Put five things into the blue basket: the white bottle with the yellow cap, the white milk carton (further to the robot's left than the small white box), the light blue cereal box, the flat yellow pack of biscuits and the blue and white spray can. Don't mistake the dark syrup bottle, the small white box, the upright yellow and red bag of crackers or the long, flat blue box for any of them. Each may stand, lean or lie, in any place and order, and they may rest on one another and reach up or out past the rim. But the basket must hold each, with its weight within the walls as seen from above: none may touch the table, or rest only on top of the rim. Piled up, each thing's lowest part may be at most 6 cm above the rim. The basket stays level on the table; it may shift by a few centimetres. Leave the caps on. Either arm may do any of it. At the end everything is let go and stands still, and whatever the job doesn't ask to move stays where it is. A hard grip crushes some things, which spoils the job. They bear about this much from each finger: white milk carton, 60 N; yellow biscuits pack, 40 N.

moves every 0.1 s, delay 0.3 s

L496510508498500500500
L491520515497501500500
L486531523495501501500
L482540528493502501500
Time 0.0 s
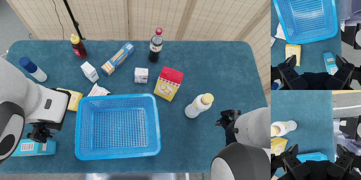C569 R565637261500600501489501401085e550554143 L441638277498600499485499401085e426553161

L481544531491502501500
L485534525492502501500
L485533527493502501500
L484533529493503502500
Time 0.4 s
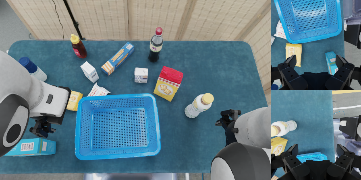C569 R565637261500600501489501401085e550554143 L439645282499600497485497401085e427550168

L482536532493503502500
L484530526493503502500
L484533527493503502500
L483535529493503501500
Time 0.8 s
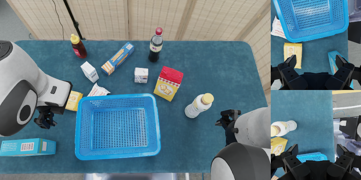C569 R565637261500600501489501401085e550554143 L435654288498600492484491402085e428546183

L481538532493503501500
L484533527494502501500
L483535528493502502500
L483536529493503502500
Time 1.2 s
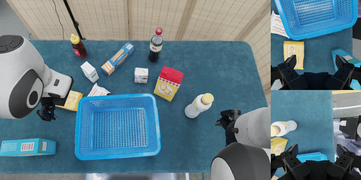C569 R565637261500600501489501401085e550554143 L431663295497599486483486402085e429545197

L482539532492503502500
L484533527494503501500
L483536528493503501500
L483537529493503501500
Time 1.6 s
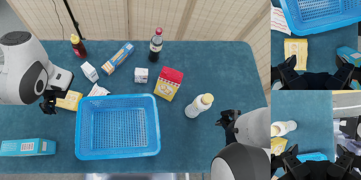C569 R565637261500600501489501401085e550554143 L428672302496598481482481403085e430547211

L483537529493502502500
L485532525494502501500
L487529522495502501500
L488525519495502501500
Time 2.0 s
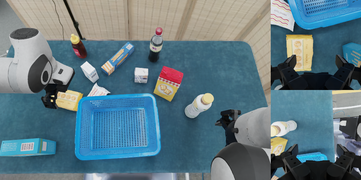C569 R565637261500600501489501401085e550554143 L424680309495597476481476405085e431551225

L489522517496502501500
L490520515496502501500
L491517512496502501500
L492513508496502500500
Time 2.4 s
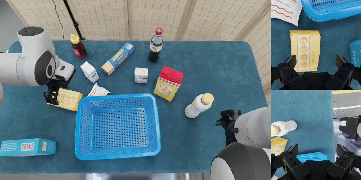C569 R565637261500600501489501401085e550554143 L421688314494596473480473406085e431556235

L493512507496502500500
L493511506496502500500
L493511506496501501500
L493512506496501501500
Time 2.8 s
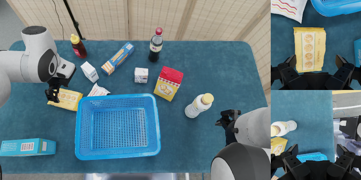C569 R565637261500600501489501401085e550554143 L420691318493596472480471406085e431559240

L494511504496501501500
L494509503496501500500
L495506501496501500500
L495505500496501500500
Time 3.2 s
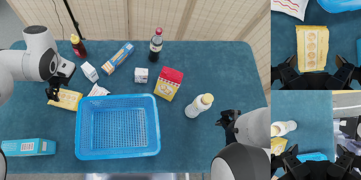C569 R565637261500600501489501401085e550554143 L419693319493596472480471407085e431560242

L496504500497501500500
L496504499497501500500
L497504500
L498503500
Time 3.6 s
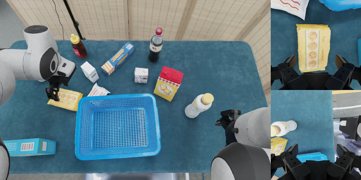C569 R565637261500600501489501401085e550554143 L418694320493595471480470407085e431561244

L499502500
hold
hold
hold
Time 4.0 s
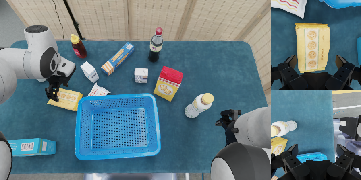C569 R565637261500600501489501401085e550554143 L417695320493595468479468408085e431562245

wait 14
L500505499
L501512498500501500500
L501519498
L501525499
L501529501
L501532502
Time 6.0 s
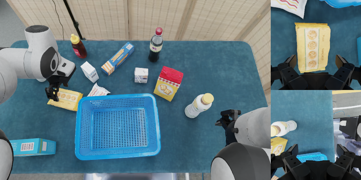C569 R565637261500600501489501401085e550554143 L417696320493594468479467408085e431563246

L501528500
L500523499
L500516496
L499512495503500500500
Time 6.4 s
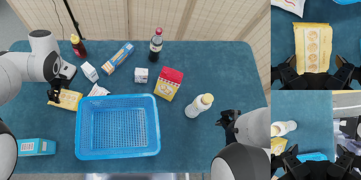C569 R565637261500600501489501401085e550554143 L417701319492594467479466408085e431564248

L499509493504500499500
L498508492505500499500
L498507492507500498500
L499505492510500498500
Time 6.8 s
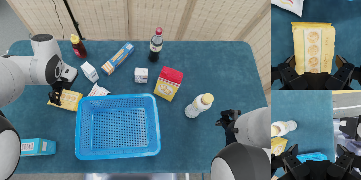C569 R565637261500600501489501401085e550554143 L417705318492594468478467408085e431565249

L499504493511500497500
L500503492512500497500
L501503492512500496500
L502503493512499496500
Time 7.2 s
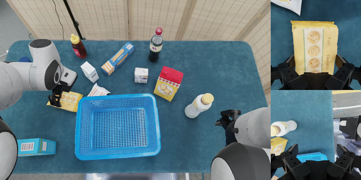C569 R565637261500600501489501401085e550554143 L416707317493596473478472406085e430564248

L503503493512499495500
L504504494512499495500
L505505495511499496500
L505506495510499496500
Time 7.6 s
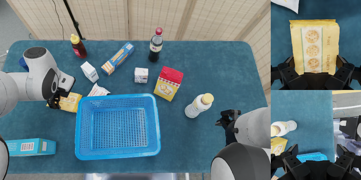C569 R565637261500600501489501401085e550554143 L415708316494599484477483404085e429562245

L505507496509499496500
L505508496508499496500
L504506496506499497500
L504504497504499498500
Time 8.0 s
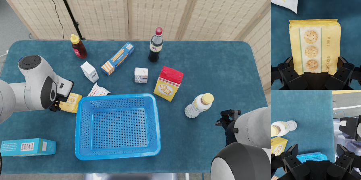C569 R565637261500600501489501401085e550554143 L415709315497600494476493403085e428561243

L504502498503499498500
L504501499503499498500
L503501499502499498500
L503501499502498498500
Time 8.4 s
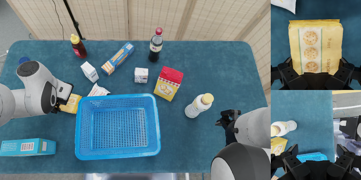C569 R565637261500600501489501401085e550554143 L415711315498600498476497403085e427561243

L502500499
hold
hold
hold
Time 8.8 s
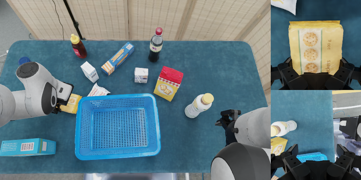C569 R565637261500600501489501401085e550554143 L416711314499600499477499403085e427560243

hold
hold
hold
hold
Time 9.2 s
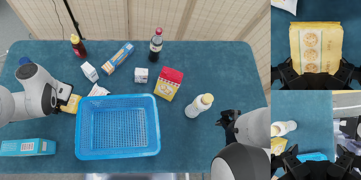C569 R565637261500600501489501401085e550554143 L416711314500600500477500403085e427560242

L500501500500500500493
L500500500500500500493
L500500500500500500495
hold
L500502500
L500502501
L500489501
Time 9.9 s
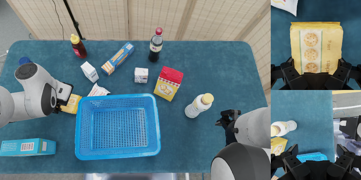C569 R565637261500600501489501401085e550554143 L416710314500600500477500403078e427560241

L500476501
L500457501
L500439500
L500429498
L500425496500498501500
L499445494
L499466492499498502500
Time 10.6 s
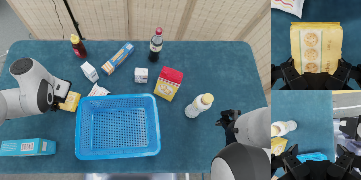C569 R565637261500600501489501401085e550554143 L417701315501600500477501403078e427556236

L498485491498498502500
L498496492498498502500
L498499494498498503500
L497498496498498503500
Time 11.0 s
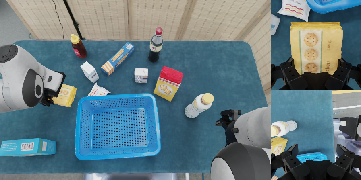C569 R565637261500600501489501401085e550554143 L417686316502600502477502403078e428550224

L498497499
L499496500
L500496501
L500497502
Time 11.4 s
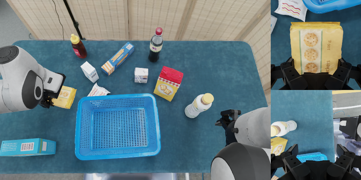C569 R565637261500600501489501401085e550554143 L417686314500600500478500402078e428550223

L500498502
hold
hold
hold
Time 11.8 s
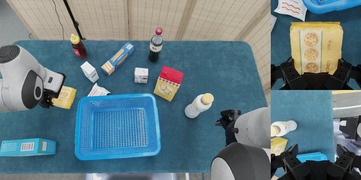C569 R565637261500600501489501401085e550554143 L417685314500600500479500402078e428550222

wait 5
L503492499
L507482497500498500500
L519477491500497500500
L530473485501496500500
L530478484501496499500
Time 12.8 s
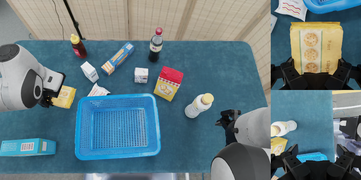C569 R565637261500600501489501401085e550554143 L417684314500600500479499402078e428550221

L536483478501496499500
L538489473501495500500
L542491469501495500500
L533494474501496500500
